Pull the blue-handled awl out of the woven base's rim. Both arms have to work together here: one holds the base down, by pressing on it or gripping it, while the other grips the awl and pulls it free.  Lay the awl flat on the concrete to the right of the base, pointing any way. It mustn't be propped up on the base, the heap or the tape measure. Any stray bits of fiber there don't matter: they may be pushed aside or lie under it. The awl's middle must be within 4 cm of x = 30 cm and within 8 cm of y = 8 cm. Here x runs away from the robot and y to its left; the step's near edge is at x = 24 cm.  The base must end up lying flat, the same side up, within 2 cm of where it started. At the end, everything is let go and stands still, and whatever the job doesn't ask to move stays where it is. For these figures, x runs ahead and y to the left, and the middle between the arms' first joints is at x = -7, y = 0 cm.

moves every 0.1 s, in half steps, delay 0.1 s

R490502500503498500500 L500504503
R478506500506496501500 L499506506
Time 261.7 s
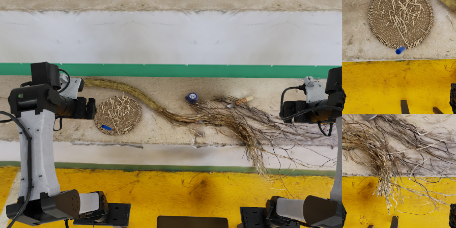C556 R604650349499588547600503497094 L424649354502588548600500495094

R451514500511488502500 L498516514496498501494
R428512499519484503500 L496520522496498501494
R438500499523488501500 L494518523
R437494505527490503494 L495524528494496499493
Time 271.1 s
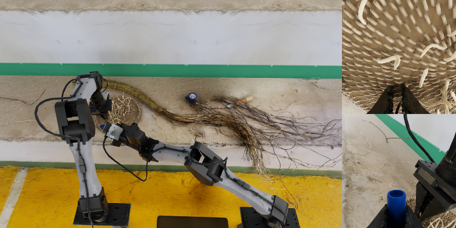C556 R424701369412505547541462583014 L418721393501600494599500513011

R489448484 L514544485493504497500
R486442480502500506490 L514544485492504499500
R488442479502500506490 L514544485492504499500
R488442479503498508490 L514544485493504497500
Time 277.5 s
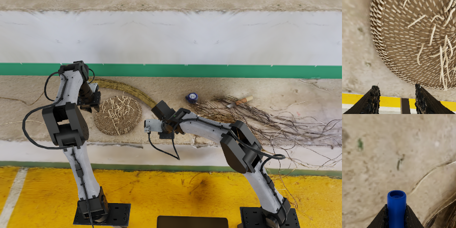C556 R488718373470589534500465593014 L411702390500600500599500510034

R529546485492498481490 L501510502
R529546485492498481514 L500510500
R529546485492498481509 L500510500
R527544486493498483507 L501508502
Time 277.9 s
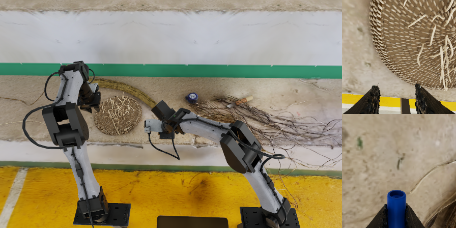C556 R488719373470589534500464593020 L411703390500600499599500510034

R527544486493498483500 L501504502
R527542486493498483500
R526540484491498484500
R523530484492498486500
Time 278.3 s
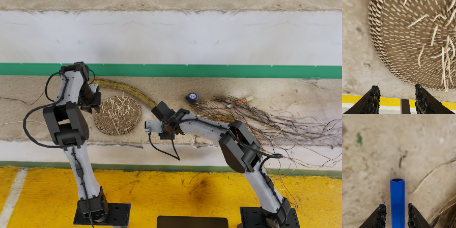C556 R489721373472590534499465594023 L411704390500600498599500510034

R518518487493498490500
R515512490495500493500
R512506489497500495500
R512500489497500495500
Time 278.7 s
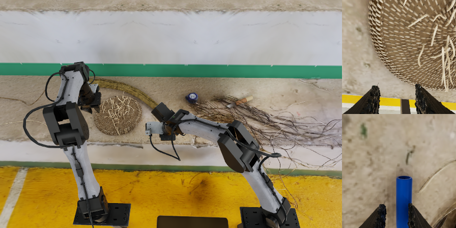C556 R489723373474591533497465594023 L411704390500600498599500510034

R515484487497500495513
R517470483497500495513
R518444480498502497510
R513420481
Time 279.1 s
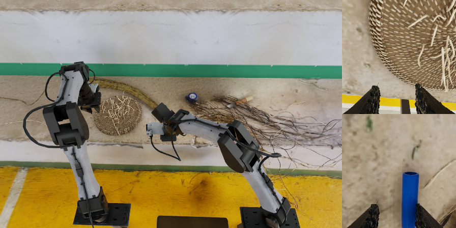C556 R491723372476592531496467594037 L411703390500600499599500510034

R512418482
R504404488503500508500
R494394495506500513500
R486386500510500515500
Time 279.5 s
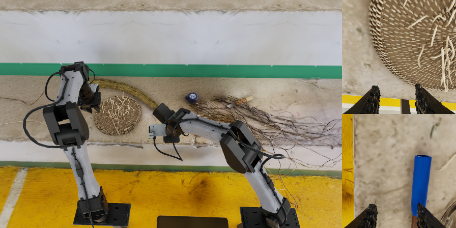C556 R496722368483595526494473596038 L411703390500600499599500510034

R481388504511500516500
R479392508513500518500
R477396509513500518500
R476396507513500518500
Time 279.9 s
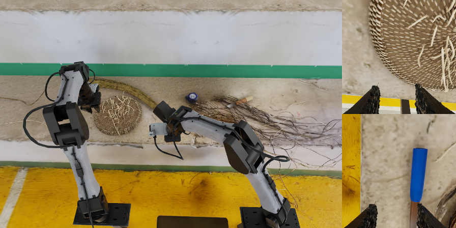C556 R497718367484595526494473596038 L411703390500600499599500510034

R474394508513500518500
R474398508514500520500
R475398510514500520500
R474398508514500520500
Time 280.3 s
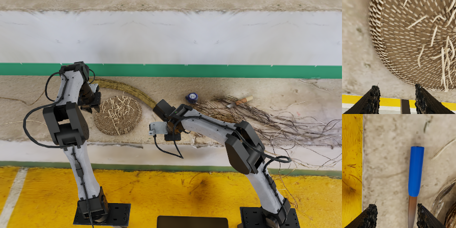C556 R497716367484595525494473596038 L411703390500600499599500510034

R474404508514500520500
R474408511514500520500
R474410511514500520500
R472412509514500520500
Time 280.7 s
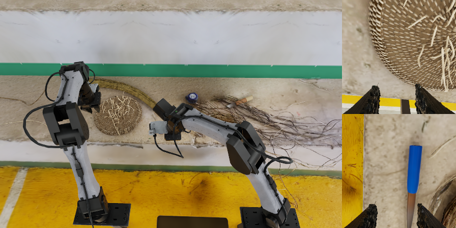C556 R497714367484595525494473596038 L411703390500600499599500510034

R474412511514500520500
R472412512514500520500
R475418510513500518500
R480440507510500515500
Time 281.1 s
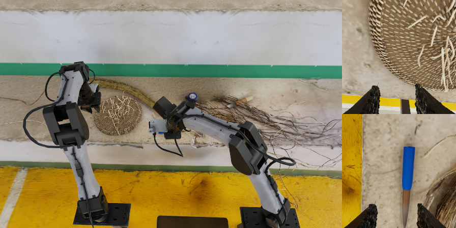C556 R496709367481594528494471595038 L411703390500600499599500510034

R490474500503502508500
R494504499
R496516498
R497516500
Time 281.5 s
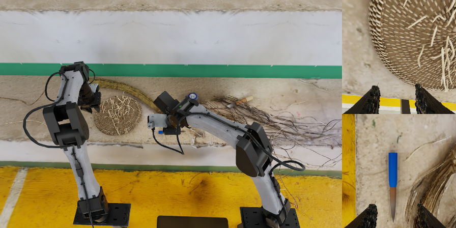C556 R495701368476592532497467594038 L411703390500600499599500510034

R497516500
R497516500
R497516500
R498514501
R498514501
R498514501
R498514501
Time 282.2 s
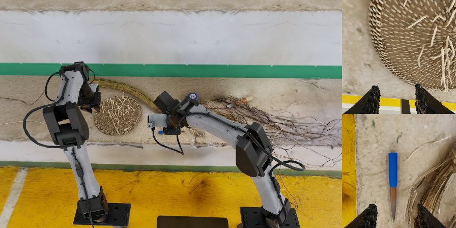C556 R495702368477592532498467594038 L411703390500600499599500510034

R498510501
R498504501
hold
hold
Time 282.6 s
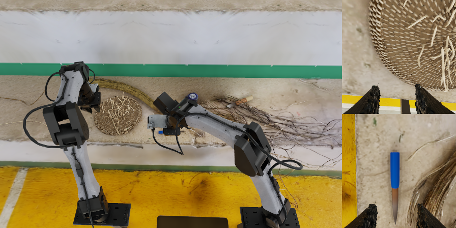C556 R495703368477592531497468595038 L411703390500600499599500510034

hold
hold
hold
hold
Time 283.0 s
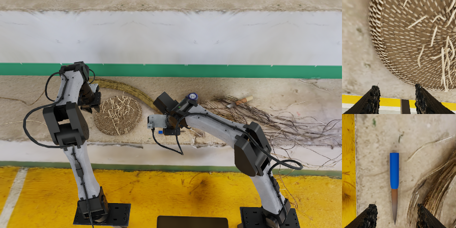C556 R495703369477592531497468595038 L411703390500600499599500510034

hold
hold
hold
hold
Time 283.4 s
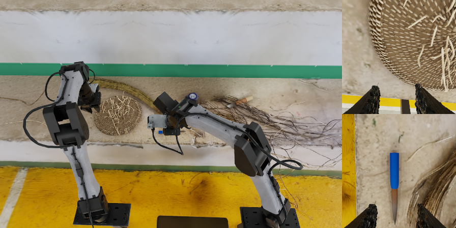C556 R495703369477592531497468595038 L411703390500600499599500510034

hold
hold
hold
hold
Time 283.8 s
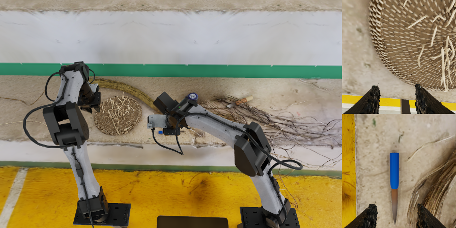C556 R495703369477592531497468595038 L411703390500600499599500510034

done
